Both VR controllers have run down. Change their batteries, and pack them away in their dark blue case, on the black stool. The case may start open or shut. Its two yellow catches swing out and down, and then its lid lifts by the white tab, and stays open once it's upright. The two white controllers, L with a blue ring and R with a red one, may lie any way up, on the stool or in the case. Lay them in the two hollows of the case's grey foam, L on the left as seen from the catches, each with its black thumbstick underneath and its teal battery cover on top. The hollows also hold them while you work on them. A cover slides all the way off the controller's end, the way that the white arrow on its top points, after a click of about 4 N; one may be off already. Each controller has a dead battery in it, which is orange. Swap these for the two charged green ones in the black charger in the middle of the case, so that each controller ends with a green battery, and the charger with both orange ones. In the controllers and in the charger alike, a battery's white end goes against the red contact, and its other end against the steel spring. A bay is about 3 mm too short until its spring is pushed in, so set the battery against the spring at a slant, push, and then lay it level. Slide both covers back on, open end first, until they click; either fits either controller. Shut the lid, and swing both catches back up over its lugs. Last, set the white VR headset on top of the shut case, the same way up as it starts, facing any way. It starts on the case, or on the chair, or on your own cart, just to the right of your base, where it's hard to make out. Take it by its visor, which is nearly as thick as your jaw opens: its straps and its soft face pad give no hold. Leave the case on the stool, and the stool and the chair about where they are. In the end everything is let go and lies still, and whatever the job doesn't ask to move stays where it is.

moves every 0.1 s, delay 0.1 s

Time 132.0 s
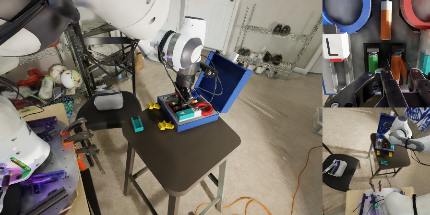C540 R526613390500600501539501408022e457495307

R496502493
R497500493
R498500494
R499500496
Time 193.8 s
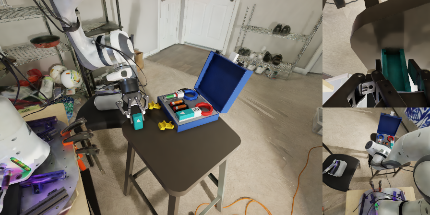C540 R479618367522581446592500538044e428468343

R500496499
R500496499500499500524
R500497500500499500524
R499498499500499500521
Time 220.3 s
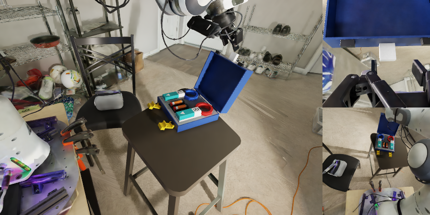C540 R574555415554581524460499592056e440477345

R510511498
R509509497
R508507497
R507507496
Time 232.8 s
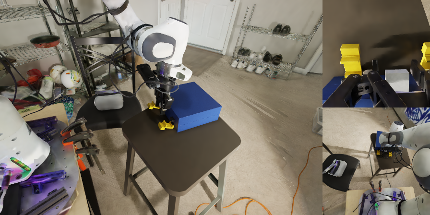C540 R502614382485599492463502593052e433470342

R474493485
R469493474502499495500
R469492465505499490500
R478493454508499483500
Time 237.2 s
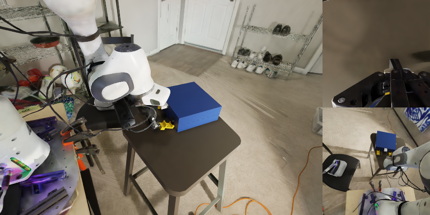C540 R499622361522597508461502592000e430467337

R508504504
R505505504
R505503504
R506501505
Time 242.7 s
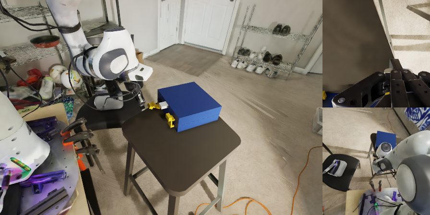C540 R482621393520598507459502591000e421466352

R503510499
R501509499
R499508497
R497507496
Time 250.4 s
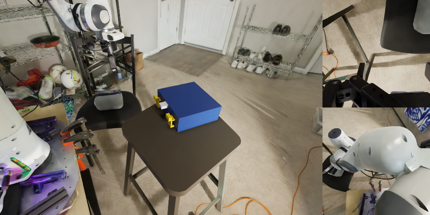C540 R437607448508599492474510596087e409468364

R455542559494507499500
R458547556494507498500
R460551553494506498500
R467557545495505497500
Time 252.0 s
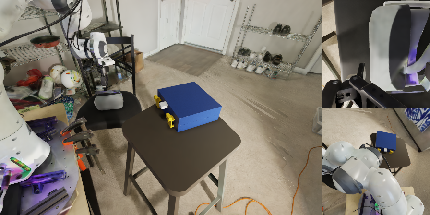C540 R411652478501599483481517597087e411510400

R502508497501500494500
R501508496501501495500
R500507496501501496500
R500504496
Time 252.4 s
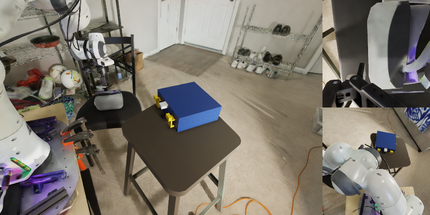C540 R411654478506599484482517597087e409511400

R501501496
R501498497
R501497498
R501497499
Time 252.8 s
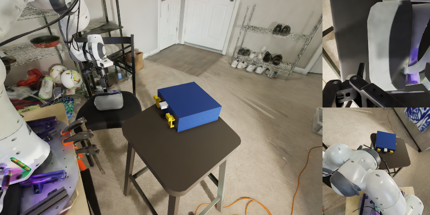C540 R411655478507598484483517597087e408511401

R500497499
R500497499
R500497499
R500497498
R500498498
R500499499
R499499499
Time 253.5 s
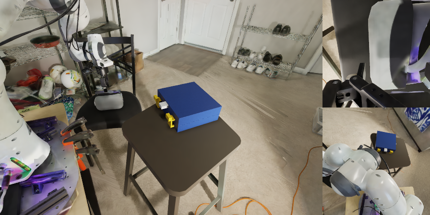C540 R412654477507598484483517597087e408510400

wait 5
R499507500
R501514498
R502521497500499501500
R502527497
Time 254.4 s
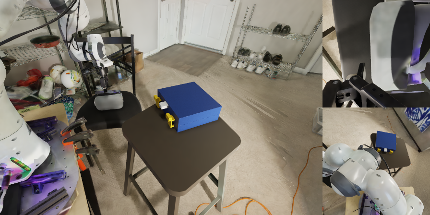C540 R411655476507598484482517597087e409511400

R503529498
R504529500
R505527501
R506525503
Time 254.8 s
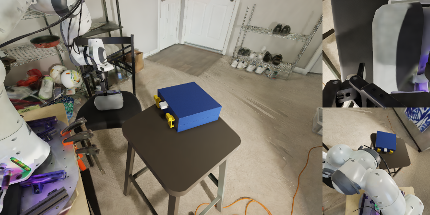C540 R411661474505599484482517597087e410514401

R506525505
R506525506
R507525506
R507525505
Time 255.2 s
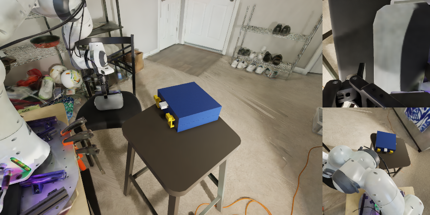C540 R411665474505599485482516597087e410516402

R507525502
R507527500
R507529498
R507531497
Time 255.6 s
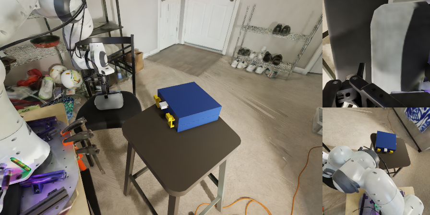C540 R411665475505599486482515597087e410517402

R507534496
R508536494
R508536493498498498500
R508535491497498498500
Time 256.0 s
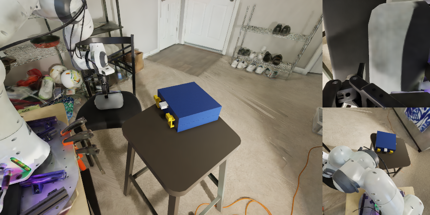C540 R411666476504599487482513597087e410518402

R508534489497499498500
R508534488496499498500
R508534488496499498500
R508533488496499498500
R508533487496499498500
R508533487496499498500
R508533487496499498500
R508529488496499498500
R508526488496499498500
R507522489496498498500
R507518490496498498500
R507514490496498498500
R506510491496498498500
R506507492496498498500
R506503492496498498500
R506499493496498498500
R505496494496498498500
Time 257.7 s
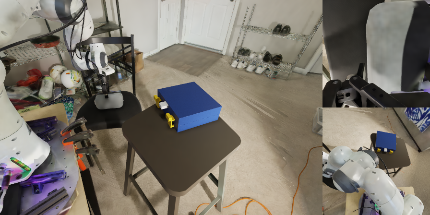C540 R411666477504599488482513598087e410518402

R505493495496498498500
R504491497496498498500
R503490498496498498500
R502489499496498499500
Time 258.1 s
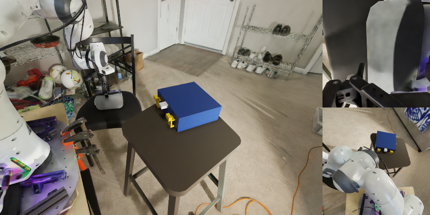C540 R411665477505599488482513597087e410517402

R501492498496498499500
R501495497496498499500
R501498497496498499500
R500499496497498499500
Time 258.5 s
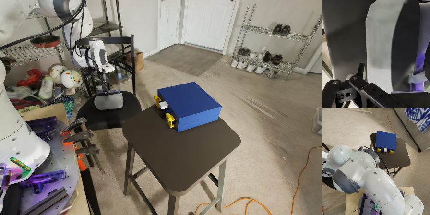C540 R412663478506599487482514597087e410516402

R500499496497498499500
R500499496497498499500
R501499497497498499500
hold
R502499501
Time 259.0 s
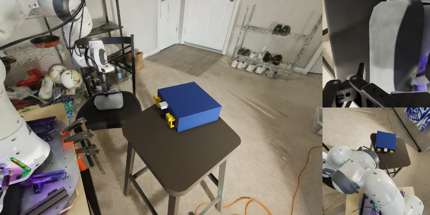C540 R411663476506599485481516597087e409516402

R503500502
R502501502
R501502502
R500502501
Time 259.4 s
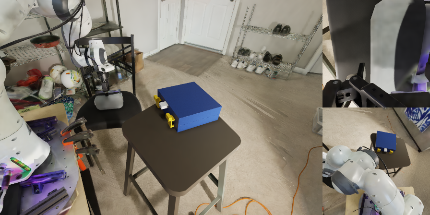C540 R412662477507599484480517597087e409516402

R499502501
R499502501
R499502501
R499502501
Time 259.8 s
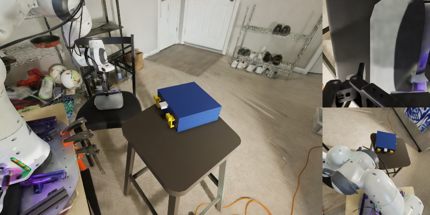C540 R412662477507599484480517597087e409516402

R499502501
R499502500
R500502500
R500502500
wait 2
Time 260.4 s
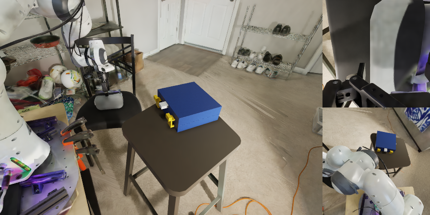C540 R412663477507599484480517597087e409516402

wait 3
R499502502
R498504504501501499500
R498507505
R498508505501502499500
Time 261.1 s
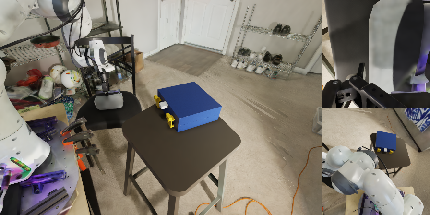C540 R411663477507599484480517597087e408517402

R499510503
R500510502
R500511501
R500511500
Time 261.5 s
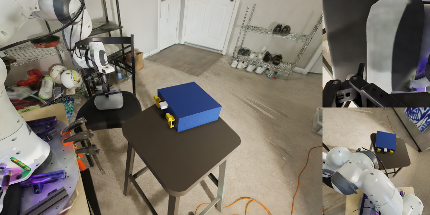C540 R411666477507598484480517597087e408519403

R500508501
R500508501502502499500
R500508502502502499500
R500508502503502499500
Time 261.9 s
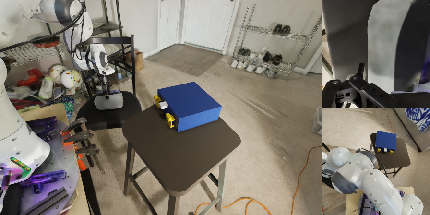C540 R412668476507598483481518596087e408521403

R500509502503502499500
R500510501503502499500
R500509501503502499500
R500509502503502499500
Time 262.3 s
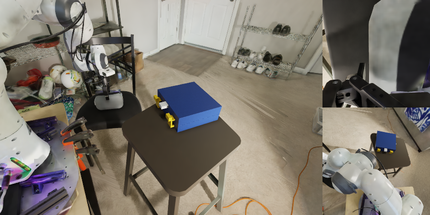C540 R412670475507598483481518596087e408522404

R500509502503502499500
R500508503503502499500
R500509502503502499500
R500510502503502499500
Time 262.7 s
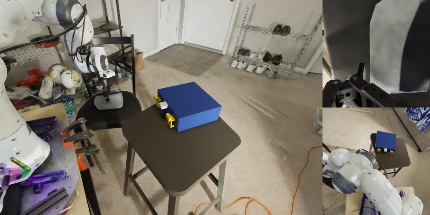C540 R412672475507598483481518596087e408523404

R500508502503502499500
R500506503503502499500
R500504504503502499500
R499502505503502499500
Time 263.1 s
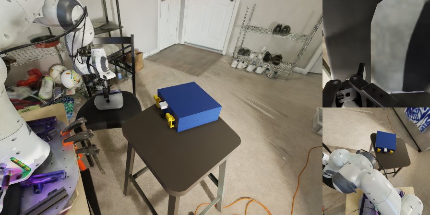C540 R412674474507598483481518596087e408524404

R499502505503502499500
R499502504503502499500
R500502503502502499500
hold
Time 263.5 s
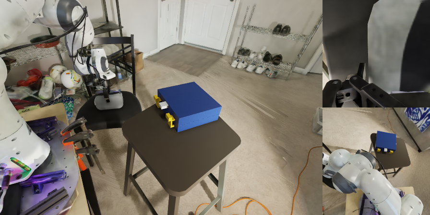C540 R412674475507599485482516597087e408525404

hold
hold
hold
hold
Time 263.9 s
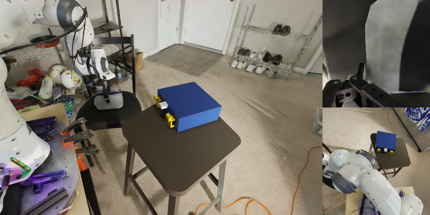C540 R412674475507599485483516597087e408525404

R501499499500499499460
R500499499500499500460
R500499499500499500460
R500499499500500500460
